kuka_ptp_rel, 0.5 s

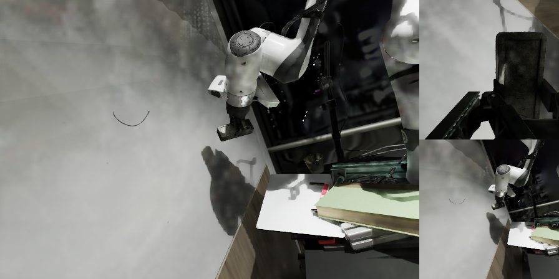R joints -8 -20 6 -155 -83 147 35, 481 -96 284, 51 -59 -63, -29 57 -77, 49. Camera 204 602 419, 49 -86 -18, -83 -39 -39

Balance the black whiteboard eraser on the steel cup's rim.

PTP_REL {A1 -1.17, A2 4.65, A3 -12.81, A4 -0.21, A5 34.78, A6 -1.97, A7 -9.86}
GRIP(8.2)
